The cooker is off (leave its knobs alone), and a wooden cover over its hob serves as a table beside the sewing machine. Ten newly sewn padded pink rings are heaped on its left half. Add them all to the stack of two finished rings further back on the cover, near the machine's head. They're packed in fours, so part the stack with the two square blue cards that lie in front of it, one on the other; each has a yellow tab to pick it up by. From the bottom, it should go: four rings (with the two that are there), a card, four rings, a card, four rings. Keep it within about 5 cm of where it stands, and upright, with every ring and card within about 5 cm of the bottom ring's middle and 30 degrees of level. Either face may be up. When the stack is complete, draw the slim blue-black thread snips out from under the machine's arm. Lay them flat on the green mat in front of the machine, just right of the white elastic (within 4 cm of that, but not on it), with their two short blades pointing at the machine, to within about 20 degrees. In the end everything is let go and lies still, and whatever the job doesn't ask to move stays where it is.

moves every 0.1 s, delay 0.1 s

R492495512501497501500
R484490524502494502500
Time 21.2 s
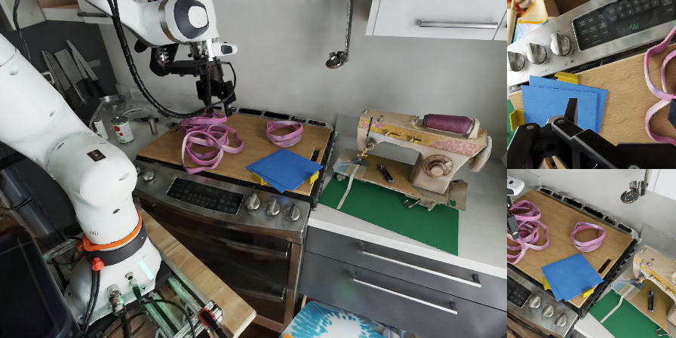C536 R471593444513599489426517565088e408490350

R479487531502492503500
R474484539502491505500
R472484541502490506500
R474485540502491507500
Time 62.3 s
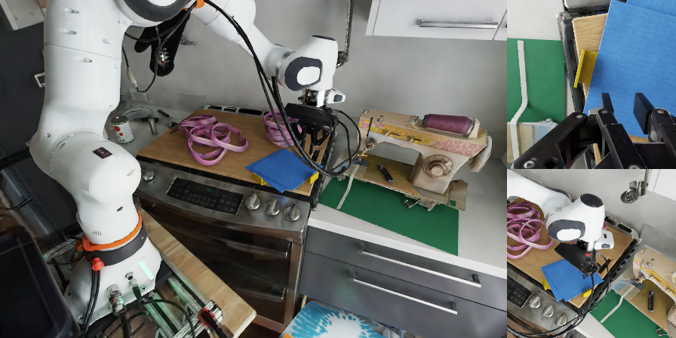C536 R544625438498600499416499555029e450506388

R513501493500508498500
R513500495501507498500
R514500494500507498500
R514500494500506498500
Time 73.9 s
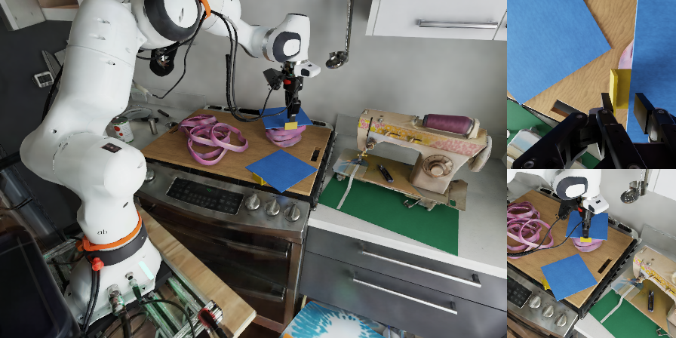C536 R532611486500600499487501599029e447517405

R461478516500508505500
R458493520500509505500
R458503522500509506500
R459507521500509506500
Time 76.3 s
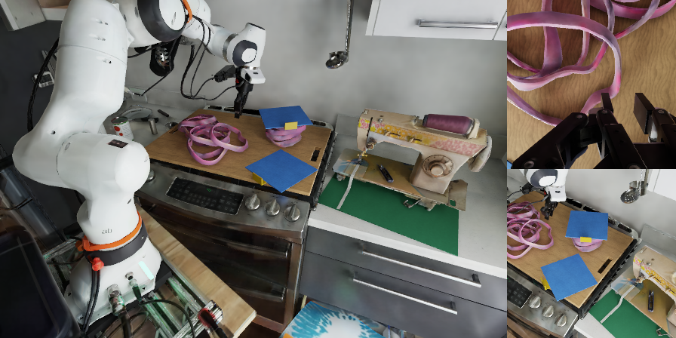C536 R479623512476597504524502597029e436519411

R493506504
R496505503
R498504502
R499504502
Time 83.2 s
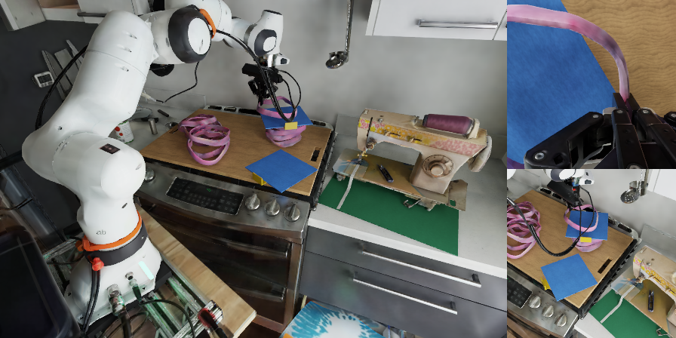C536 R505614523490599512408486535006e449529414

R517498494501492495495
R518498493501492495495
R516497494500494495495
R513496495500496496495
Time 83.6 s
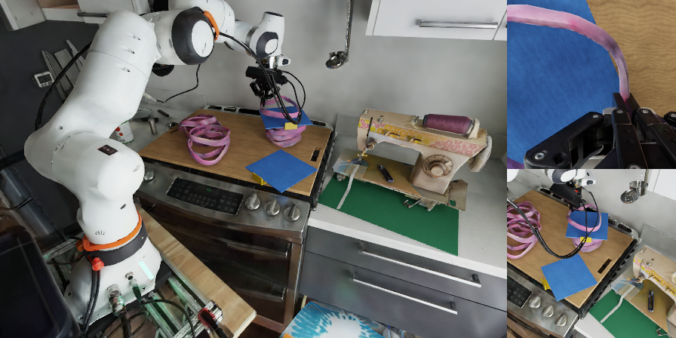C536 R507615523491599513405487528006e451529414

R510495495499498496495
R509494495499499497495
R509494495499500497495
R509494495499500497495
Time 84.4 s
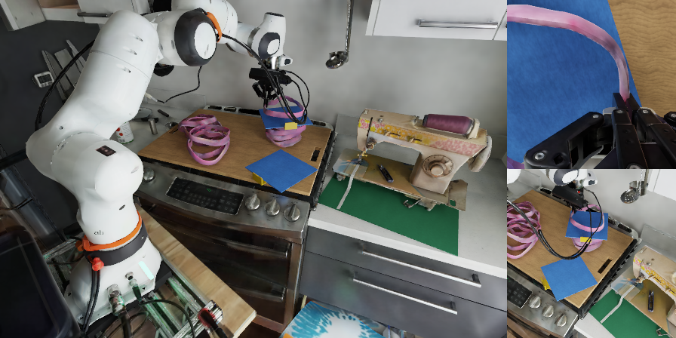C536 R510615522493599513404490525006e452529413

R498496499
R497498499
R498500498
R498501497
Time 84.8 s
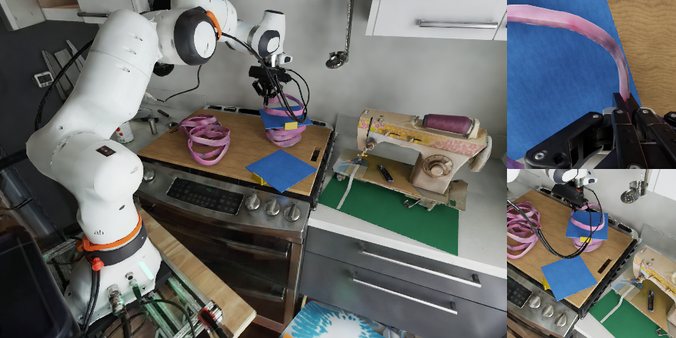C536 R510614523494599513404490526006e452529412

R499501497
R499501497
R499501498
R499501498
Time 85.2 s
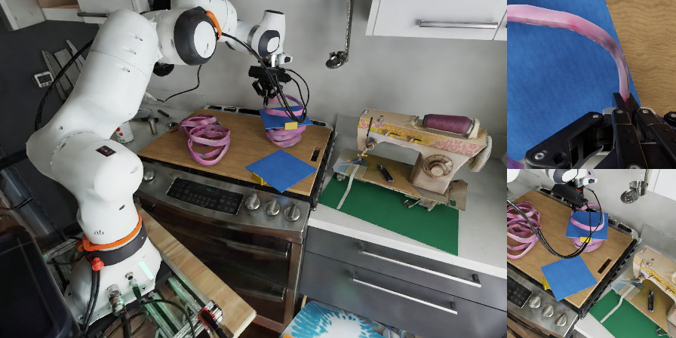C536 R510614522493599513404490527006e452529412

hold
hold
hold
hold
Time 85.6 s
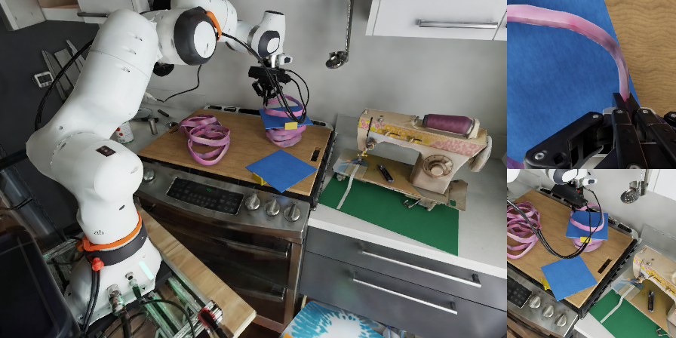C536 R510614522493599513404490527006e452529412

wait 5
R502508503501501499495
R503515505
R504519505
R504521506502502499495
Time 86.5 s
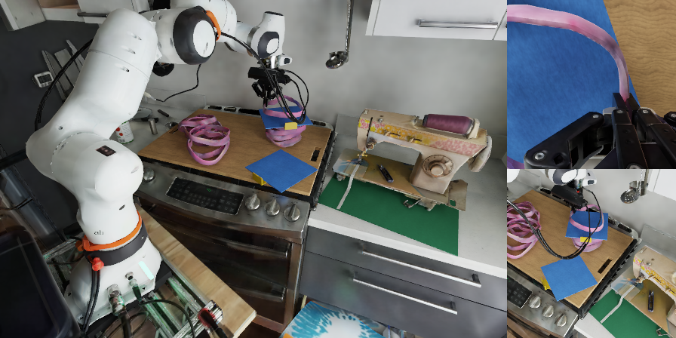C536 R510616521494599512404491527006e452528412

R504519507
R504517507
R503513506
R502509505
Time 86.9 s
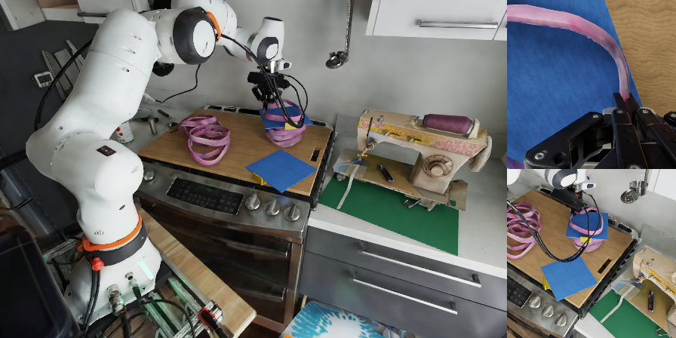C536 R510620521494599512404491528006e451528412

R502507505502500500522
R502505505502500500522
R503504506502500500522
R503503506502500500510
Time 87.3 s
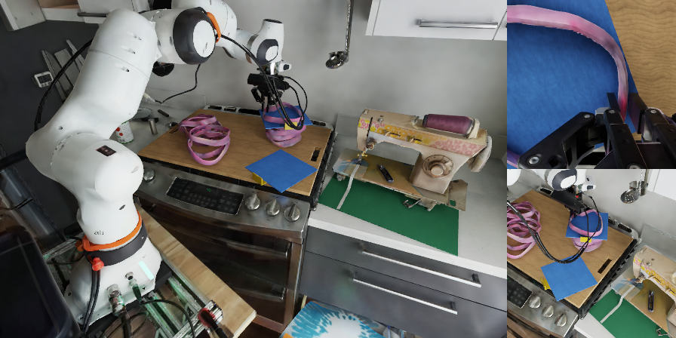C536 R509620520494599512404491528028e451528412

R503491504
R504479503
R490468500501499496500
R475460498500498493500
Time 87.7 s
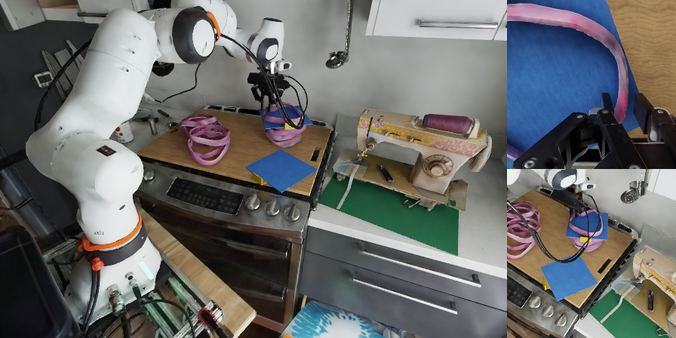C536 R510616521496599514404493527028e449525411

R460465495499497491500
R451473494498497489500
R449481492498496489500
R463490491499497491500
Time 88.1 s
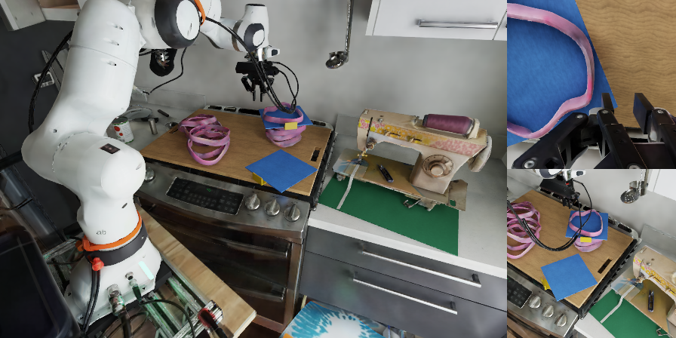C536 R497607522505599512403502524028e442518408

R466495492499497491500
R467497493499498490500
R462498496499497489500
R468498498499498491500
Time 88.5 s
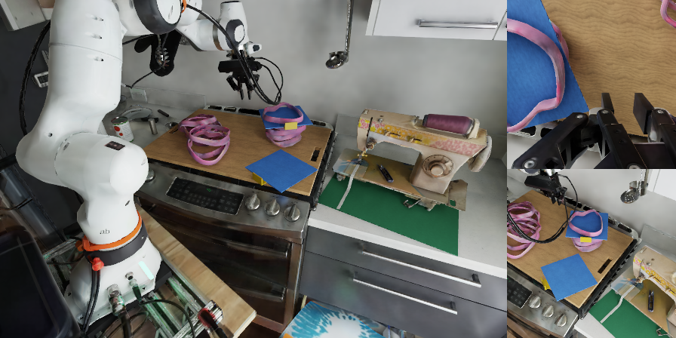C536 R486606520515598511403512521028e434511405

R465501498499497491500
R466503498500497490500
R462506499500497489500
R469505499500498492500
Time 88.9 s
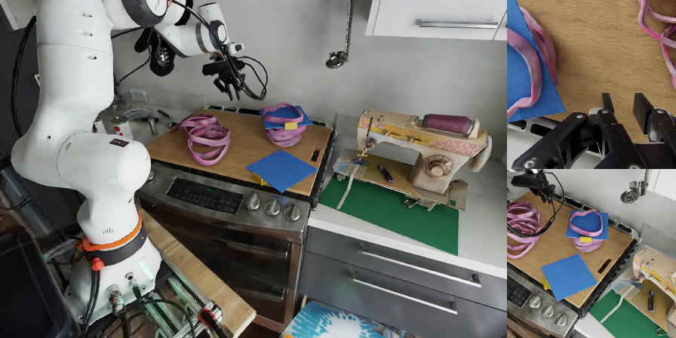C536 R474607520524597510404522517028e428509403

R467506500500497491500
R468506500500497490500
R465507501500497489500
R470506501500498492500
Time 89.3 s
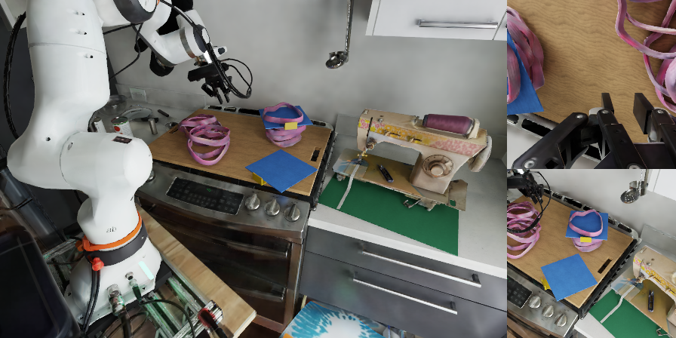C536 R463610519533594509406532514028e423507402

R473505502500498493500
R480503502500498493500
R484503502500498493500
R486502502500499494500
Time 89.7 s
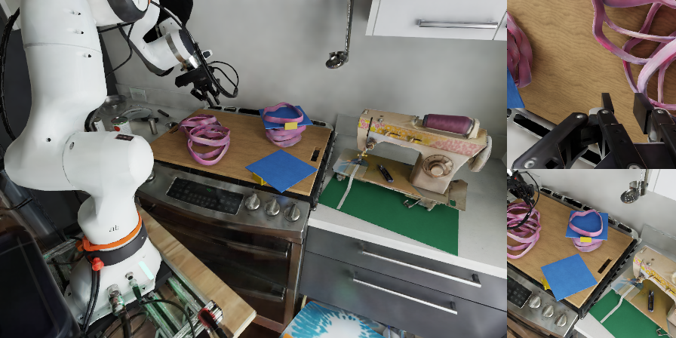C536 R454613519539591509408538511028e419507402

R488502502500499495500
R491501502500500496500
R494501502500500496500
R495501502500500496500
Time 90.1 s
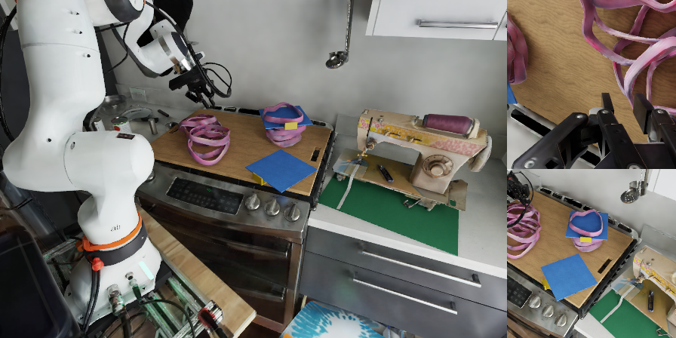C536 R450614519542590510410541510028e417507402

R495501502500500496500
R494501502500500497500
R496501503
R499500503
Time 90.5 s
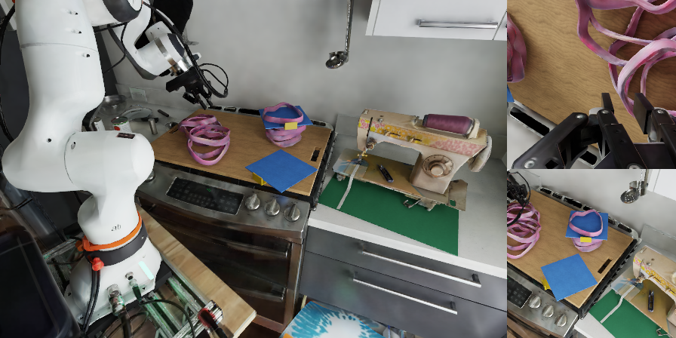C536 R447615519544589510410543509028e416507402

R502499503
R503499503
R503499503
R502499503
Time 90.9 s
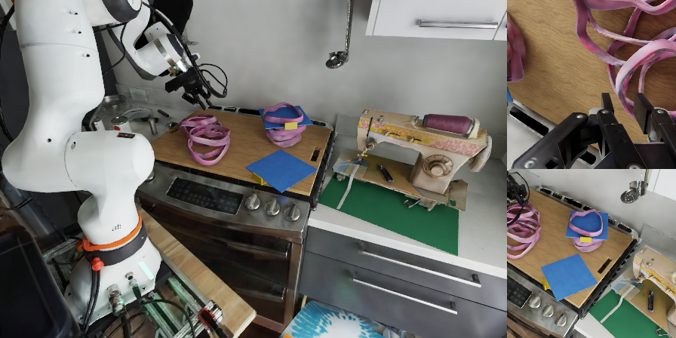C536 R447615518544589510411544509028e416507402

R501499503
R500499504
R500499504
R500499504
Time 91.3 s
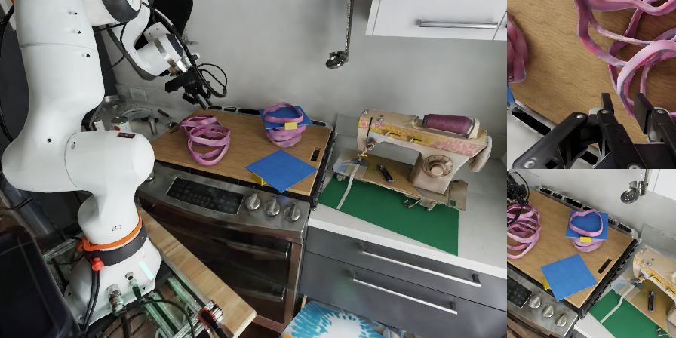C536 R447614518545589510411544509028e415507402

R501500504
R501501503
R501502503
R501503502
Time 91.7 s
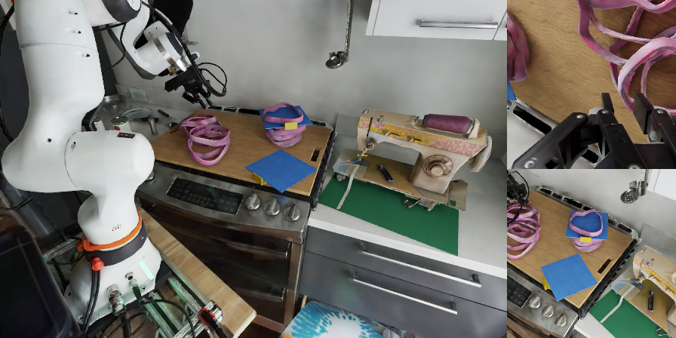C536 R448614519545589510411544510028e415507403

R500503502
R500502501
hold
hold
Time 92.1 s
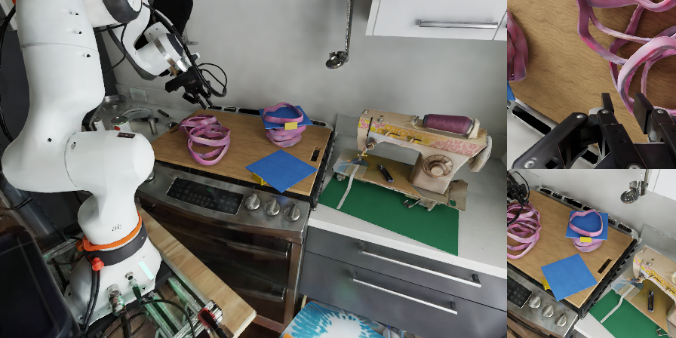C536 R448615519545589510411545509028e415508403

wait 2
R502514502499500500507
R504529504499500500507
R504529505499500500506
R507534507
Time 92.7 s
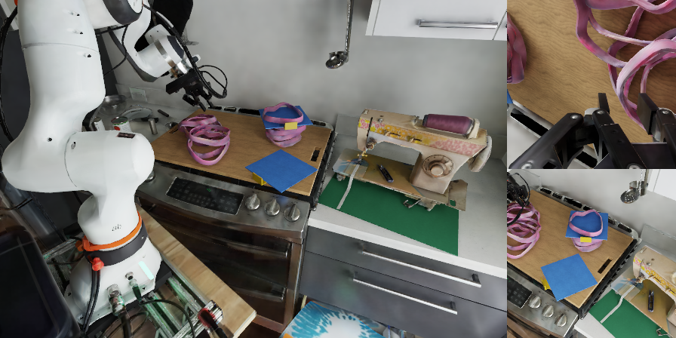C536 R448620519546589508411545509035e415510406

R510533508
R512530508
R513527507
R511520506
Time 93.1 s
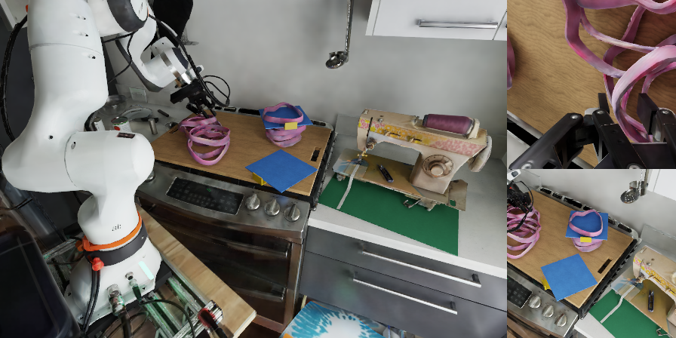C536 R451629520546588507411546508035e415514410

R509514506
R505507503
R502503500
R500501500502500502490
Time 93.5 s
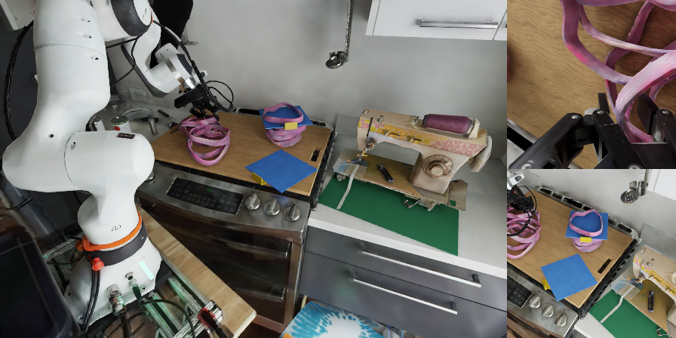C536 R453632520546588507411546508035e416516412

R500501499502500502490
R500501499502500502490
hold
R500501499502500502476
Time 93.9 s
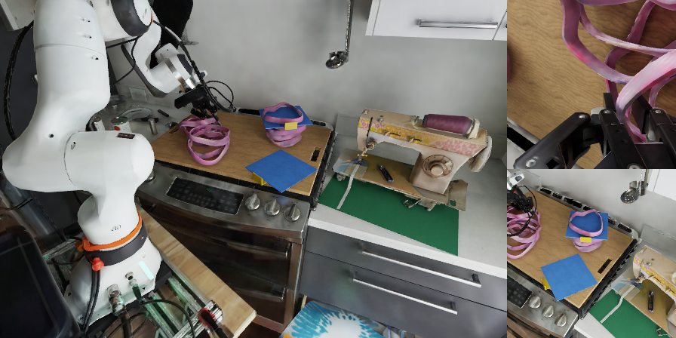C536 R453632521546588508411546509025e416516412

R500501499502500502476
R499501498501500502478
R498501496500500501493
R497501496500500501493
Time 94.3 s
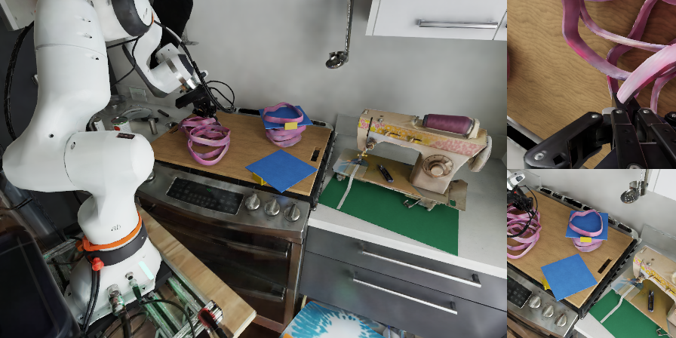C536 R454632521546589509411545509007e416516412

R497500496500500501494
R497490496
R497480496
R504465495500502500494
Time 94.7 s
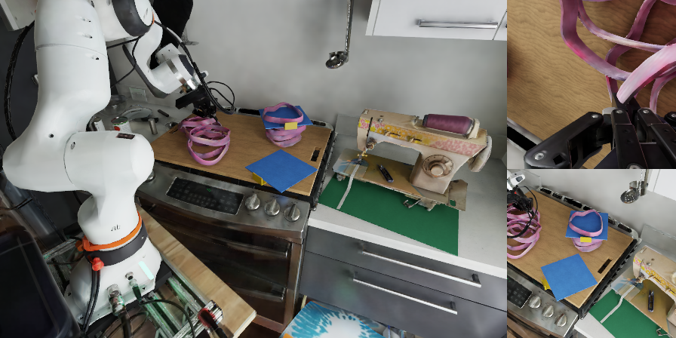C536 R453632521545589510411544510007e417515411

R511452492501505500494
R527445485502510501494
R540443480504515501494
R544454476505517502494
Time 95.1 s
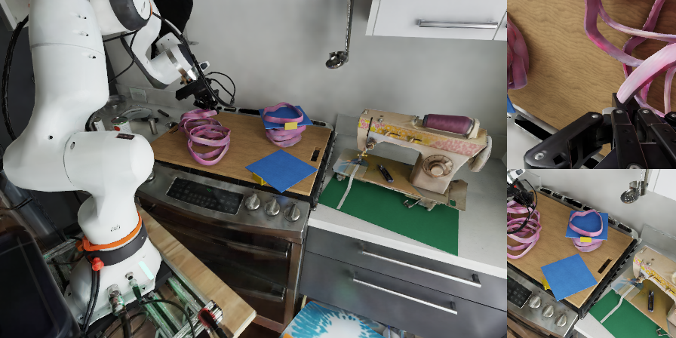C536 R460618520547588509412545517007e418511407

R542465474505517503494
R537474474505517504494
R534480474504517504494
R534482475504517504494
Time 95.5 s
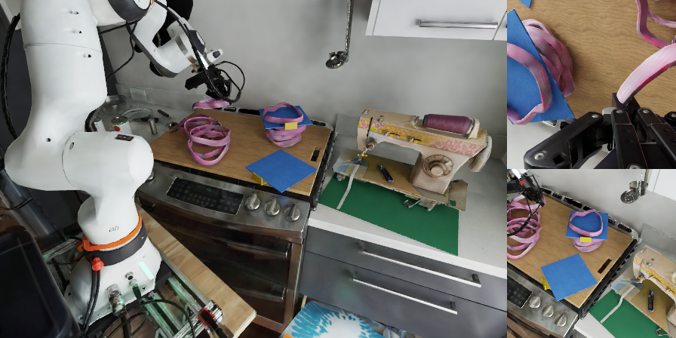C536 R475609515548587507416543534007e422506401

R534482476505516503494
R535483476505516503494
R536485477505517504494
R536486477506517504494
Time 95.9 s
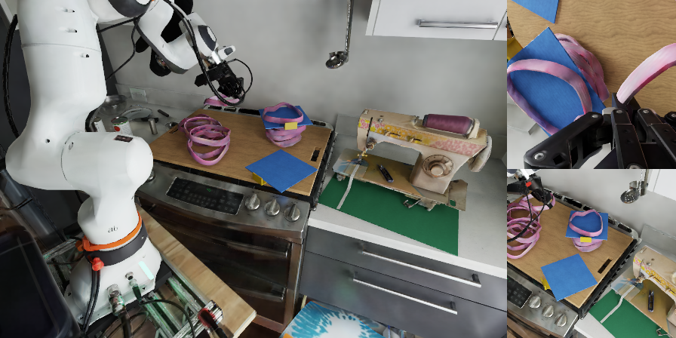C536 R488605509549587504423540549007e425505399

R538489479506517504494
R538491480506517504494
R538493482507517504494
R539495485507516503494
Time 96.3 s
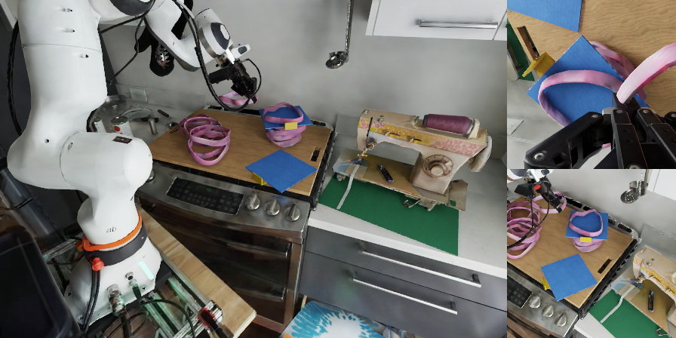C536 R501603502548588501432536564007e428504397

R540497487508516503494
R541500489508516503494
R542505492507516503494
R543509494507516502494
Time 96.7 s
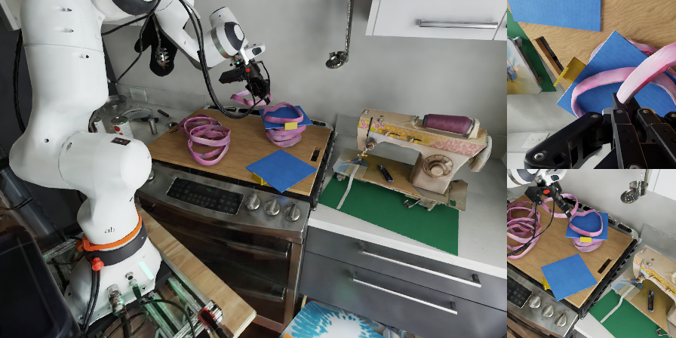C536 R516603495546589499444530578007e432505397

R542511498506515502494
R533509505505512501494
R529508508504510501494
R526506510504509500494
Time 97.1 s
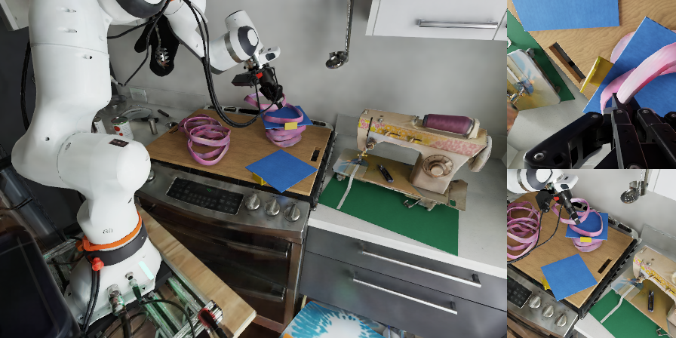C536 R525606491545589497454526585007e435506398

R524505510504508500494
R523505509504507500494e511513513
R520504509503506501494e511512511
R517503510503505501494
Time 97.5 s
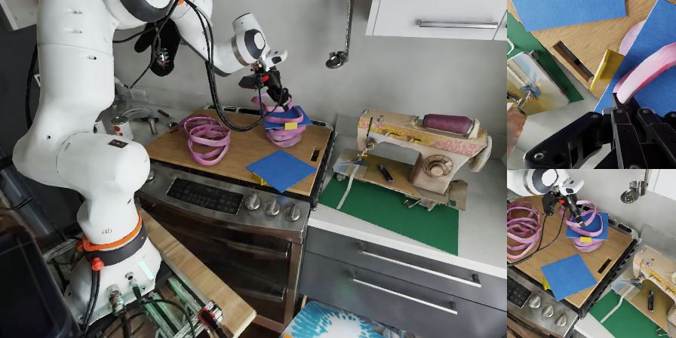C536 R530608490545589496459524588007e437508400

R515502511503504501494
R513502511503504501494
R512503512502503501494
R511503512502503501494
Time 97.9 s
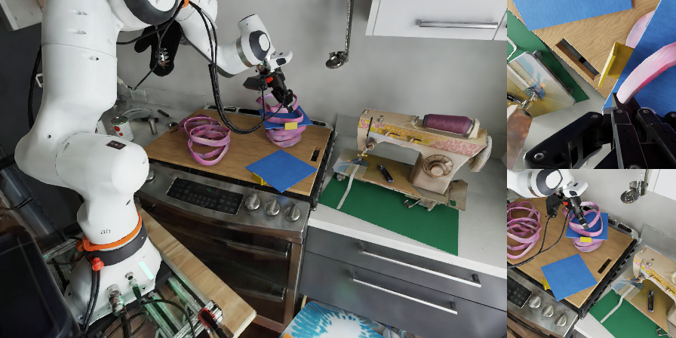C536 R534608489545589496462523590007e438509400

R509502512502503501494
R507502513502502501494
R505501513
R504500513
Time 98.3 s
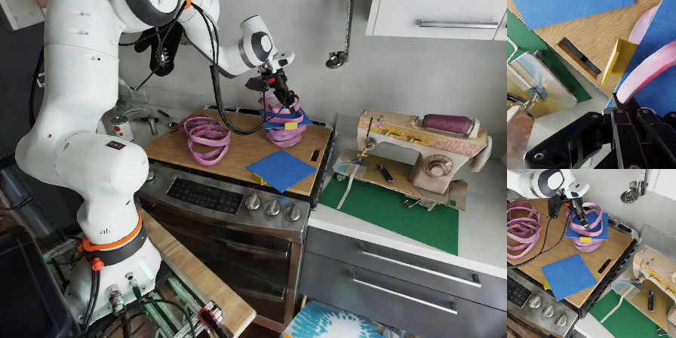C536 R535609489545589496464523590007e439510401

R503500513
R503500513
R504500511
R503500507
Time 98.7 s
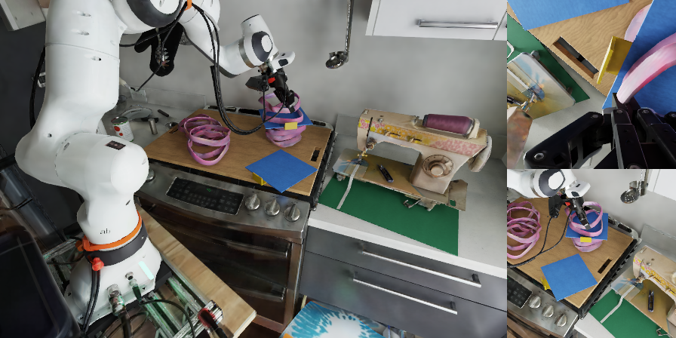C536 R535609492544590497465520591007e439511402

R502500503
hold
R500498497
R500498496
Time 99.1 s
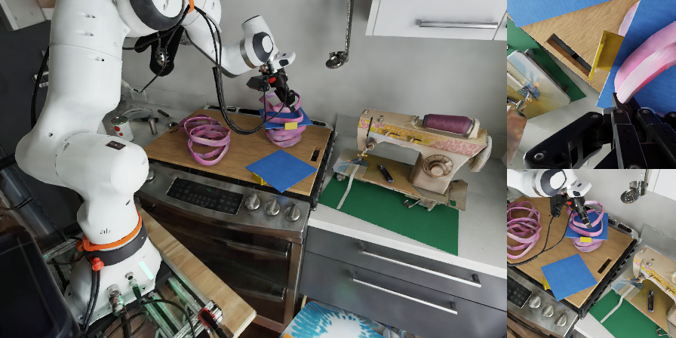C536 R536609493545590497465520591007e440512404

R499498497
R499499498
R498499498
R498499499
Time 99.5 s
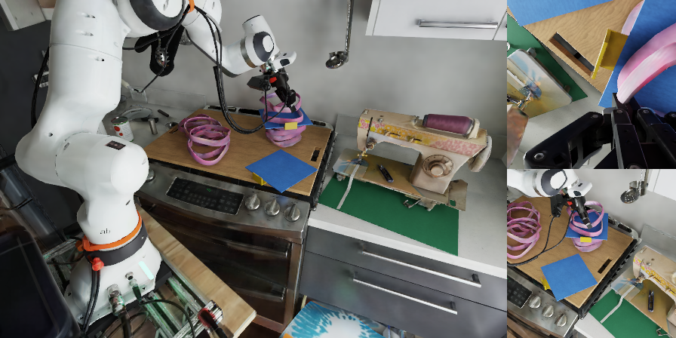C536 R536609493544590497464521591007e440512404

R498499499
R498499499
R498499499
R499507500500503501494
R500516500501507501494
R502521501501507501494
R504524502501507500494
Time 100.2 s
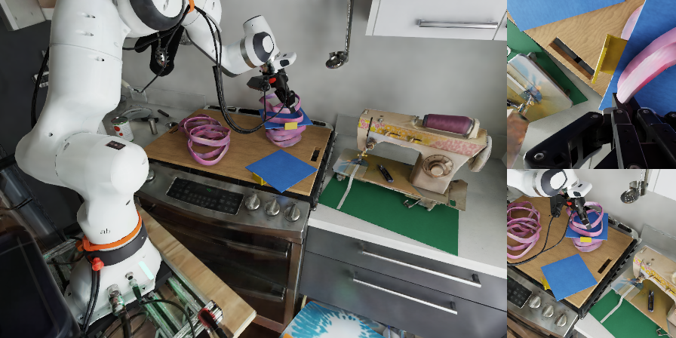C536 R535611492542590496466520592007e440513404

R505522503501505499494
R505518505501504498494
R505512506502503498494
R505507506502503498494
